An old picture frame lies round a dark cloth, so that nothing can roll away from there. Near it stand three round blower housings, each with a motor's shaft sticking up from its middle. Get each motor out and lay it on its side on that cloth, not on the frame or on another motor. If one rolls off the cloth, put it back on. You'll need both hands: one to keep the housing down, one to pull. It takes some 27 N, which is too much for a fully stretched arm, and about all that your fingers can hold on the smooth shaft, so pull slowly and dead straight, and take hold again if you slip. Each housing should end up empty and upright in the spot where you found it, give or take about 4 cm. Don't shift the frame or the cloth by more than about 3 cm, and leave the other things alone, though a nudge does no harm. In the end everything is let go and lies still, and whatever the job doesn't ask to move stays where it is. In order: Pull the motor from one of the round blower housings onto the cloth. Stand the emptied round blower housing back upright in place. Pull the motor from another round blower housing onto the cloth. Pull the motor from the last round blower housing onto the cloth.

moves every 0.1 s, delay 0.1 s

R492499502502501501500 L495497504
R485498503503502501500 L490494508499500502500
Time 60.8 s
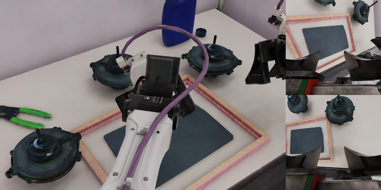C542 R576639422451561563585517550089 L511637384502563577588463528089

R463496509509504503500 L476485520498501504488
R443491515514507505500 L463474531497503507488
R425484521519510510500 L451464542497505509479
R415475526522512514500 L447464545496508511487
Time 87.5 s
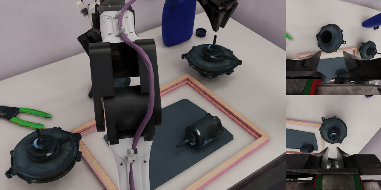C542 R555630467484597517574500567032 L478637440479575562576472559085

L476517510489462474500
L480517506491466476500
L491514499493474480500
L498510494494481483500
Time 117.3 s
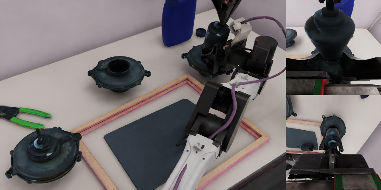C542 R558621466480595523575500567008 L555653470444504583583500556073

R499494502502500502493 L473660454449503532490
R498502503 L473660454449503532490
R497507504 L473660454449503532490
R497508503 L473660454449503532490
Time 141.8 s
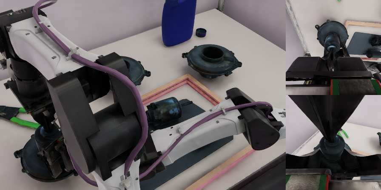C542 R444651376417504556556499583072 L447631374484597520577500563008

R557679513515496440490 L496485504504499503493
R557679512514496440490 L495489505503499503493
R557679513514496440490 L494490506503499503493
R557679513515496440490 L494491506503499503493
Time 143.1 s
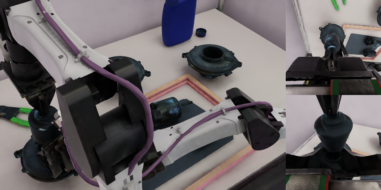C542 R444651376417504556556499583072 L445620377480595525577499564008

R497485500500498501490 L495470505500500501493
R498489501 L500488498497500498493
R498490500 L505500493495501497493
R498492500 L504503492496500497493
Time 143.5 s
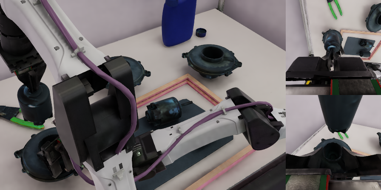C542 R444651376417505556556499583072 L443612380478594527577499564008

R498491500 L503502495
R498491500 L501501497
R498491500
R498491499
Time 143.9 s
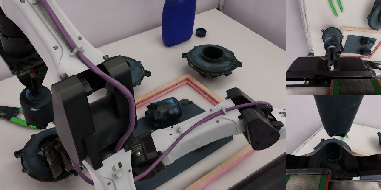C542 R444651376417505556556499583072 L444612379480595526577499564008

R498491499
R497477499499498505490 L498493508503501503493
R496462499498499510490 L495485516507501506493
R496458499498499511490 L493480521509500508493
R496455499497499512490 L492478524510500509493
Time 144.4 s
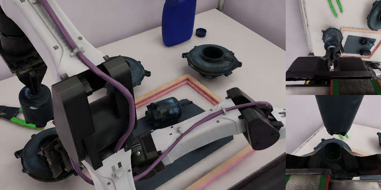C542 R444651376417506556556498583072 L443610380477593528577499564008

R496455499497499513517 L494485520508500507493
R496455499497499513517 L494491516506500505493
R496455499497499513515 L494496512504499503493
R495452499496499515500 L494496511504499503493
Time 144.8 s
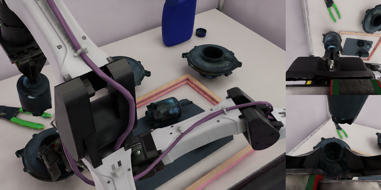C542 R445652376417508556555494583088 L443607382475591532577499563008

R494450499495499517500 L494496511504499503493
R494449499495499517500 L495495510504500503493
R494450498495499517500 L495495509504500503493
R495450498495499516500 L496495508503500503493
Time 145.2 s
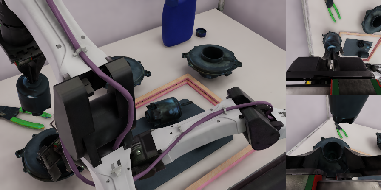C542 R445651376417507556555495583088 L442607383474591532577499564008

R496454498496499514500 L497497506502500502493
R501458497497499510500 L498498504
R504462496498499506500
R519464487499498504500
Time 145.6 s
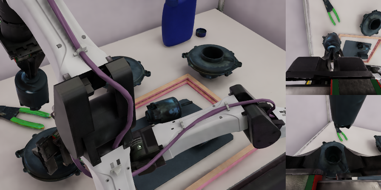C542 R445643376417504556556499583088 L441606385472590534577499564008

R533467477499497503500
R548479488502486507500
R553480496503475516500
R562484505501466519500 L503500499501500501493
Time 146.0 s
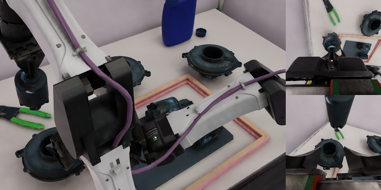C542 R459642374413508548548492588088 L441606385472590534577500564008

R562478510499461520500 L506501501502501502493
R566470503497463514500 L523504506508502506493
R571462489496465509500 L541505510514504511493
R574457469495469502500 L563503513523506516493
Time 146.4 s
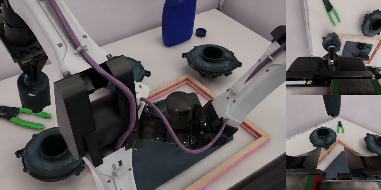C542 R483644382402508520520495598088 L445612387471590533578502563008

R577462458495471496500 L572497519531506519493
R579474458497474489500 L569501524535504520493
R583492458498475483500 L561508528536500519493
R586510462501475478500 L552522529533497515493
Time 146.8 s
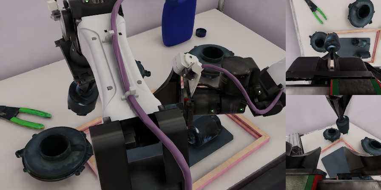C542 R506624372400508496496498600088 L475619387467576556587501549008

R589522467502475475500 L548530528530495513493
R585531473504475475500 L535533525527494509493
R582536477505474476500 L525532523525492507493
R565540481505478479500 L507525519521491504493
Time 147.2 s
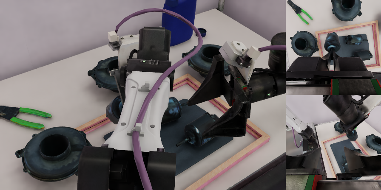C542 R531620366405521476475499597088 L494638389467566567591503542008

R551541484505481482500 L496518517518489503493
R530538488504487485500 L491515510512490502493
R516534491503491489500 L493519502506491501493
R507527493502494492500 L498525488502494503493
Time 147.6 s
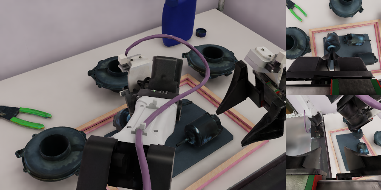C542 R544625363413533464462499592088 L495647390464562569589500546008

R503521494501496495500 L500531476500495505493
R501518495501497496500 L501534468498496506493
R500516495501497497500 L501539461495496506493
R499514496500498498500 L505550452487498503493
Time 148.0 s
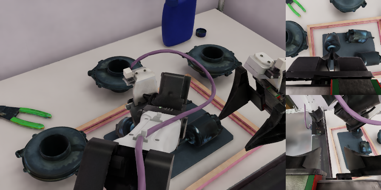C542 R545628362415537463460500592088 L498652386461558572588500548008

R498509497 L507560444480500501493
R497501498 L507566439472502498493
R496494498 L508573434466504496493
R497492499 L506571436464505496493
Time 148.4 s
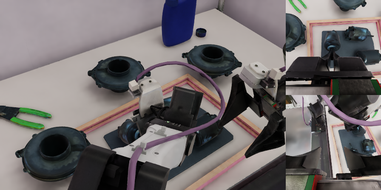C542 R545632362416539462459501591088 L501655382460557571586497551007

R498495499 L505568438465506496493
R499497500 L502559444468505498493
L498551449472505500493
L497548451473505501493
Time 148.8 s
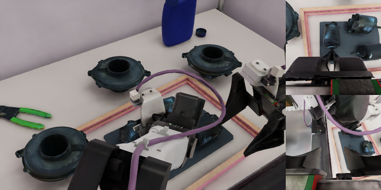C542 R544630362415537462459500591088 L503660378463564567586497550007

L497547451473505501493
L496547451473505502493
L496547451473505502493
L496543454475505502493
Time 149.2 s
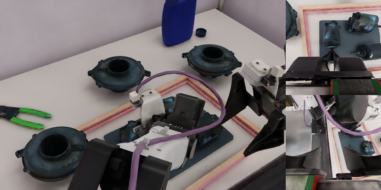C542 R544630362415537462459500591088 L504663377465567565587497549007

L494533460479504502493
L491521468484502504493
L490519470485501504493
L490519470485501504493
